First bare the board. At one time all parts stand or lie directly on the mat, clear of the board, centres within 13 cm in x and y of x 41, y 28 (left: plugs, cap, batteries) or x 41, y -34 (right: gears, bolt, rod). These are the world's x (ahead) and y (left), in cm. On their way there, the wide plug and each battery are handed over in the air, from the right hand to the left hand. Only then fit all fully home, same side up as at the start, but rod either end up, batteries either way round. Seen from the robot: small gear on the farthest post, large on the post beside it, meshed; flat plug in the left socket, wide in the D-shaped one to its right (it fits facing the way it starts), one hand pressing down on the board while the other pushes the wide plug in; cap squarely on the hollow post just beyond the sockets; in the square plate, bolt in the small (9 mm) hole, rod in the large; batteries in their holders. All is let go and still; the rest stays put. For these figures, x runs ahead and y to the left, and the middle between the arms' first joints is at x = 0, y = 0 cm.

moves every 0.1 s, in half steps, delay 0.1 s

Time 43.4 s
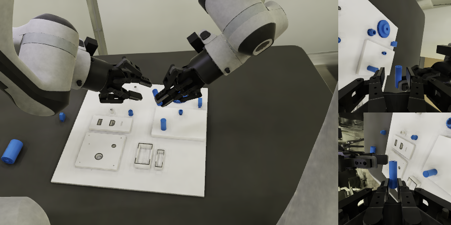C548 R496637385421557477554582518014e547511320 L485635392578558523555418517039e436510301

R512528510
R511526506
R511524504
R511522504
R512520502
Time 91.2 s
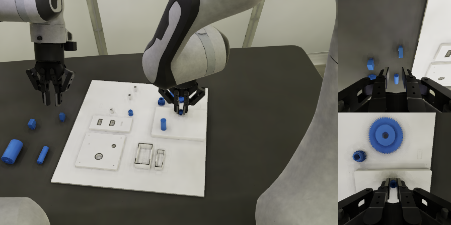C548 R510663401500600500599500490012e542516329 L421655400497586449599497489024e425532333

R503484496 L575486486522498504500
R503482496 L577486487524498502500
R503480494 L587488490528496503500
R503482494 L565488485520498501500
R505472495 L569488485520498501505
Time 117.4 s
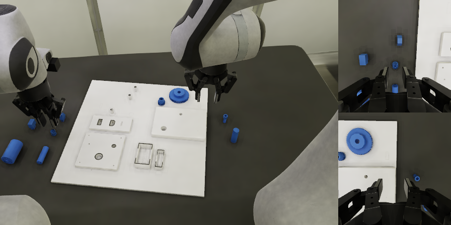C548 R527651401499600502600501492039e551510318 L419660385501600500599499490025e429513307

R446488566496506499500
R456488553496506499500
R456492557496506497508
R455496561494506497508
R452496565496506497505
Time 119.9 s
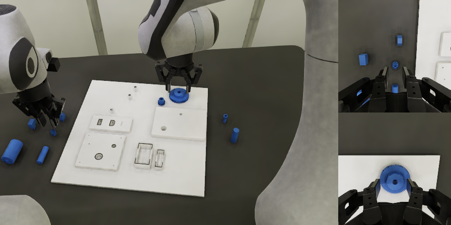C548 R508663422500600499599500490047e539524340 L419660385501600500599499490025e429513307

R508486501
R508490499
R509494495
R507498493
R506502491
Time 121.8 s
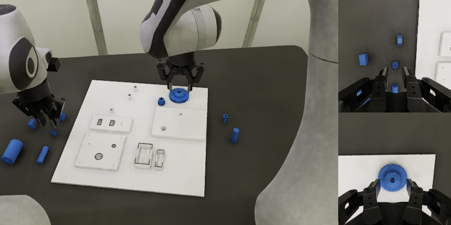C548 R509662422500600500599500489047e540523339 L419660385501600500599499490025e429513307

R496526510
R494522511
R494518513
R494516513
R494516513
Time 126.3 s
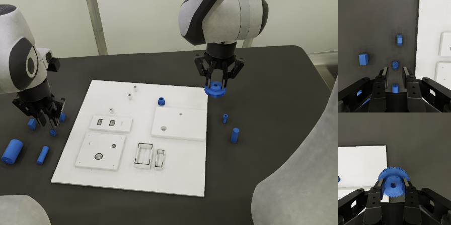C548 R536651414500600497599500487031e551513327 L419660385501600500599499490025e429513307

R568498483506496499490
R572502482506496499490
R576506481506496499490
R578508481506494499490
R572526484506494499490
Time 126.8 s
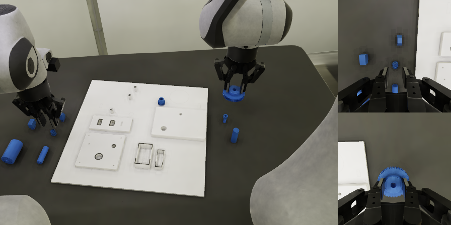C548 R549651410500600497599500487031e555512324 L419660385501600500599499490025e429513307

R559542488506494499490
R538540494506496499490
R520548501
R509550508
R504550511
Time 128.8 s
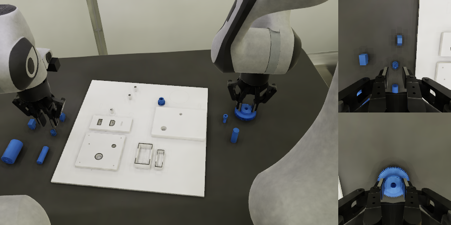C548 R558665405500600499599500488031e555516332 L419660385501600500599499490025e429513307

R503514517
R502510513
R501506508
R499502504
hold
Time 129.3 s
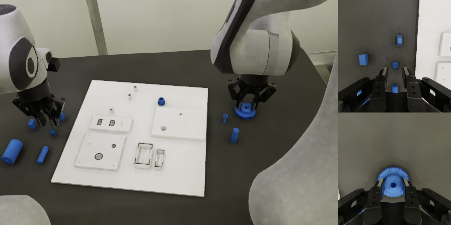C548 R559667408500600500599500489031e555517334 L419660385501600500599499490025e429513307

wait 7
R500500498
R500498498
R500498498498500500514
R500498498498500500512
R500498498498500500512
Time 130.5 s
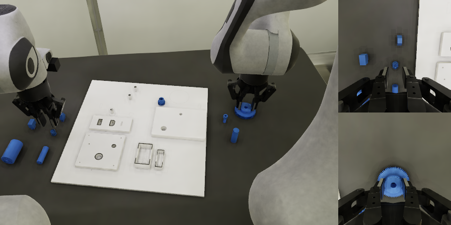C548 R559667408500600500599500489034e555517334 L419660385501600500599499490025e429513307

R500496498500500500505
R500470502
R499448504
R481422503
R466400498
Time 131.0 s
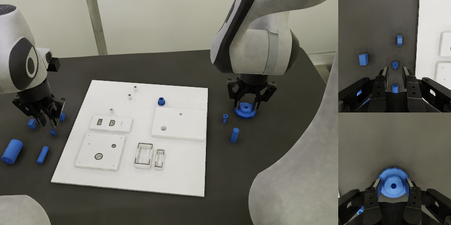C548 R558666408500600501599500489043e555517334 L419660385501600500599499490025e429513307

R438410497
R417432496
R406456494
R427476490
R430486492
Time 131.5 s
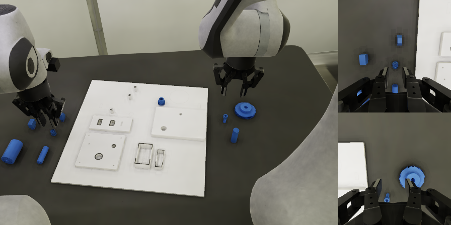C548 R546656411499600502599502490043e553513326 L419660385501600500599499490025e429513307

R430488496
R420488503
R435490503
R430494504497502495494
R428496506497502495494
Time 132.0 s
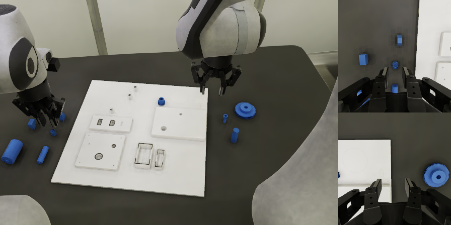C548 R531655411498600502599502490041e550513327 L419660385501600500599499490025e429513307

R418496506497502495500
R434496505497500495500
R432494507497500495500
R430494508497502495500
R419494511497502493500
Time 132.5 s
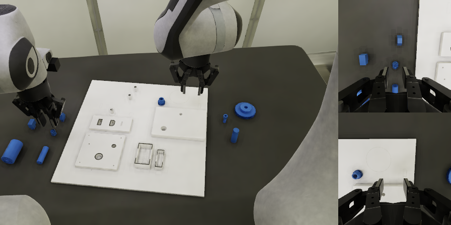C548 R516655412497600501599503490036e545515329 L419660385501600500599499490025e429513307

R434494509497502493500
R436500507497502493500
R446504509497502493500
R452506508497502493500
R456504509497502493500
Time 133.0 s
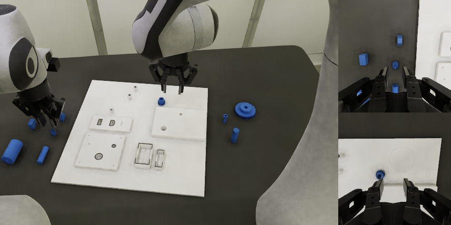C548 R502656413497600501599503490036e541518332 L419660385501600500599499490025e429513307

R464502508499502494500
R479498506499502494500
R489502504499502494500
R496506501499502494500
R498508500499500494500
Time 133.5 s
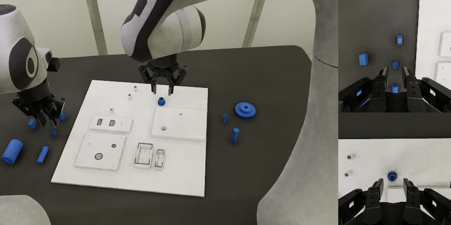C548 R496658415497600500599503490036e538520334 L419660385501600500599499490025e429513307

R498510500
R496510501
R495510503
R495504505
R497498506
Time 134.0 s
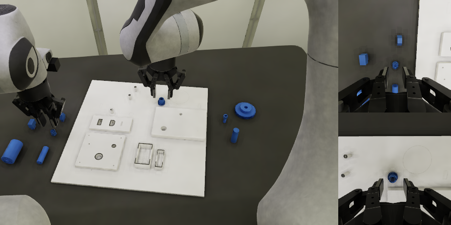C548 R495661414498600499599502490036e536522336 L419660385501600500599499490025e429513307

R497494506
R499492506
R499490506
R499490504
R499492504
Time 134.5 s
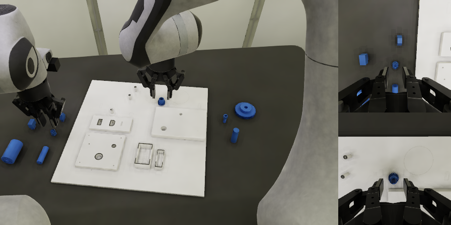C548 R495662414499600499599501490036e536522337 L419660385501600500599499490025e429513307

R502494502
R504494501
R506496499
R506496499
R504496499
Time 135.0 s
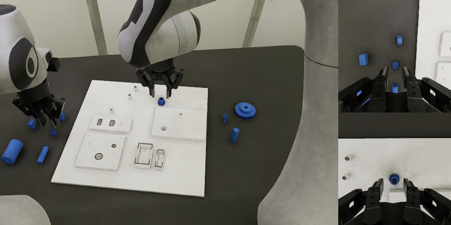C548 R495661415500600500599500490036e535522337 L419660385501600500599499490025e429513307

R503496496
R501496496
R501496496
R501496496
R501498496
R503498494
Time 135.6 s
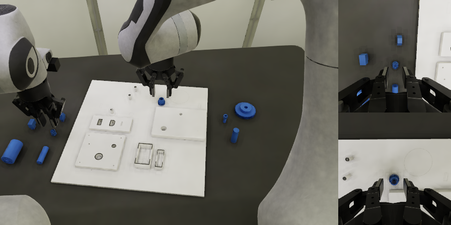C548 R495661415500600500599500490036e535522337 L419660385501600500599499490025e429513307

R503500494
R503500494
R503500496
hold
hold
hold
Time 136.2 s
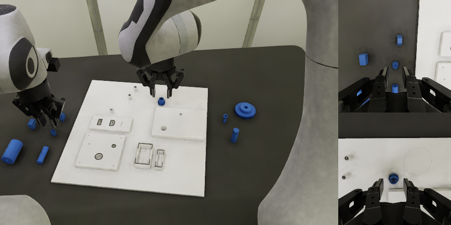C548 R495661415500600500599500490036e536522336 L419660385501600500599499490025e429513307

hold
R500508500
R500514500
R500518500
R500524502
R497528506
R497530508
R494528509
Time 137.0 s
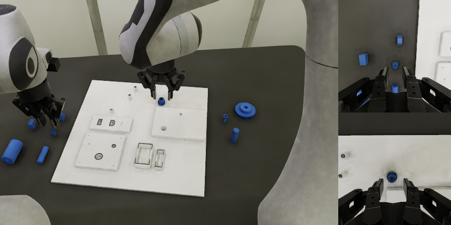C548 R496662413501600499599499490036e536522336 L419660385501600500599499490025e429513307

R494524511
R494520513
R494516513
R494516513
R494514511
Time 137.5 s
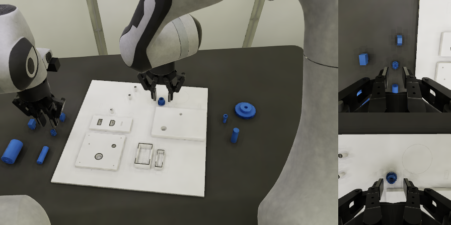C548 R496664413501600499599499490036e535523337 L419660385501600500599499490025e429513307

R494512509
R494506509
R495502507
R497498506
R498496502
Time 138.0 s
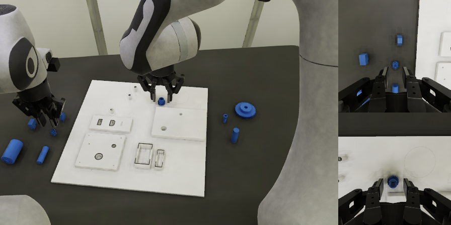C548 R495666415500600500599500490036e534524339 L419660385501600500599499490025e429513307

hold
hold
R501498496
R501498496
R501498496
R501498496
R501498496
R501498496
R501498496
R501498496
R501498496
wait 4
R502498498500500500464 L501486504
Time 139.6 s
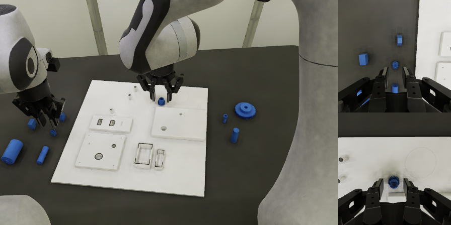C548 R495665415500600500599500490036e534524339 L419660385501600500599499490025e429513307

R502498500500500500464 L503472509
R502498500500500500467 L510466536
R502498500500500500477 L517464566
R502498500500502500485 L518476560
R502500498500502500486 L523504567
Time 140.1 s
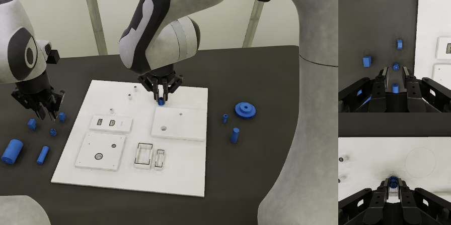C548 R495665415500600500599500490014e534524339 L419655389500600501599500490025e429513306

R502500498500502500486 L523532569498502500500
R502480498 L519554558
R504458499 L515568545
R524438502 L509558530
R544424503 L506544523
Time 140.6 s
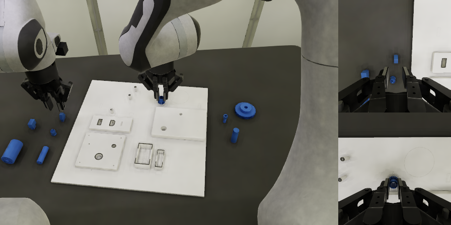C548 R495663415500600500599500490014e535523337 L422657397500600500599500489025e429515311

R555430501 L502528523
R573450498 L502518523
R586474496 L502514523
R596490496 L503514521
R572500496 L501514516
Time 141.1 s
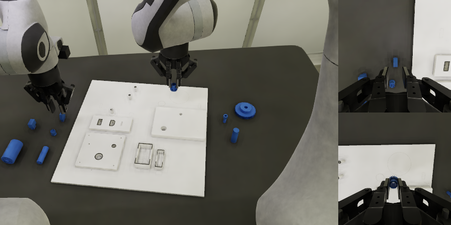C548 R506652417500600500599500489014e542517332 L422659398500600499599500489025e428517315

R571502498 L502514511
R571502500 L501508506
R581502502 L500504502
R564500503
R568500506 L498496500
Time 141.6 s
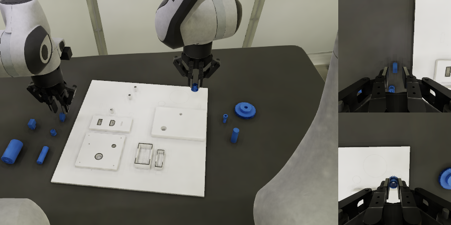C548 R522652417501600498599499489014e546516330 L423662400501600500599499489025e428518317

R572500506 L498494498
R582502508 L500496498
R564502507 L501496496
R563518509 L501496496
R556530507506498503490 L501496496
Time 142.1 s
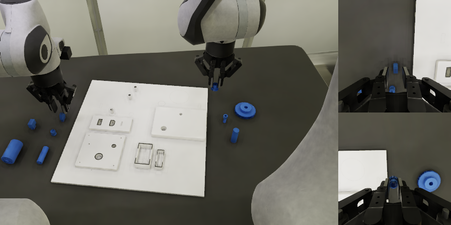C548 R536652417501600498599499489014e550515330 L422662400500600500599500489025e428519317

R545534508 L501496496
R531546507 L501496496
R516554511 L501496496
R504554511 L501496496
R500554512 L501496496
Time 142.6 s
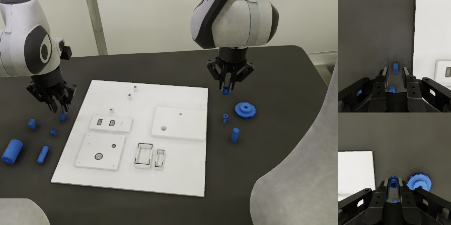C548 R543657417499600498599500489014e552516332 L422662400500600500599500489025e428518317

R498548514 L501498496
R498542514 L501498496
R495538515 L501500494
R495530515 L501500494
R495528515 L501500496
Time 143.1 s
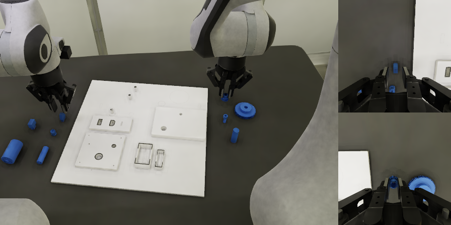C548 R544662416500600498599500489014e551518335 L422661400500600500599500489025e428518317

R497524516
R497524518
R497524518
R497526518
R497526518
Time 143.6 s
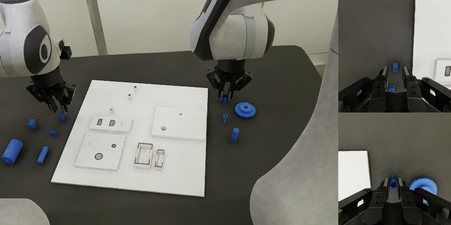C548 R544664416500600498599500489014e550519337 L422661400500600500599500489025e428518316

R497524518
R497520518
R497518518
R497516518
R497514516
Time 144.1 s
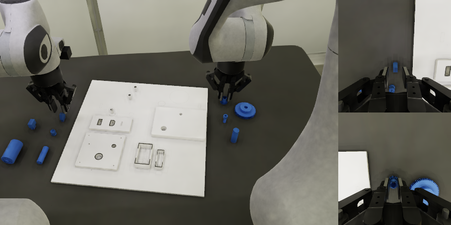C548 R543666416500600499599500489014e550519338 L422661400500600500599500489025e428518316

R500512512
R501506508
R499504504
hold
hold
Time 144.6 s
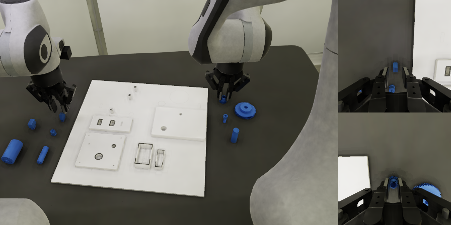C548 R543667418499600500599501489014e550521339 L422661400500600500599500489025e428518316

hold
R500500498 L500508500
R500498498 L500516500
R500498498500500498514 L500524500
R500498498500500498513 L500532502
R500498498500500498513 L499536504
R500498498500500498505 L499540506
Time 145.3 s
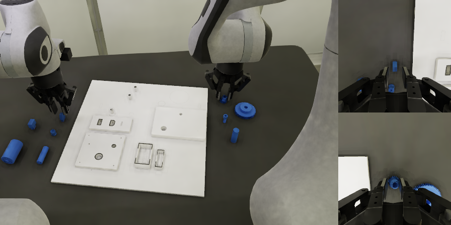C548 R543667418500600500599500489025e550521339 L423662399501600499599499489025e428518317

R500478498 L496534510
R500458500 L496526513
R499428492 L496520513
R499402482 L497516516
R500412476 L497514516
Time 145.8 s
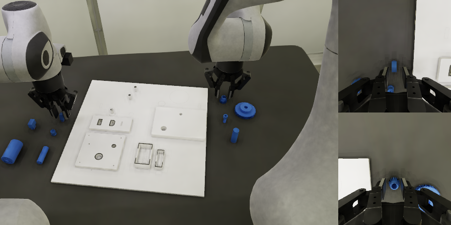C548 R543665420499600501599501490027e550520338 L423665398501600498599499489025e428520319

R502428443 L497514516
R501450411 L498514514
R503468389494504497500 L498510510
R501482387496504497500 L499506508
R501488401 L499502506
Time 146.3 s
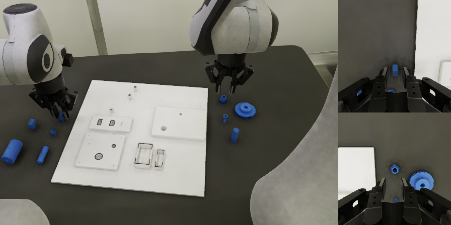C548 R542657413499600500600501490027e552514329 L423667399500600500599500489025e428521320

R502492417 L499498504
R504494432
R503494444
R503490458
R501494468
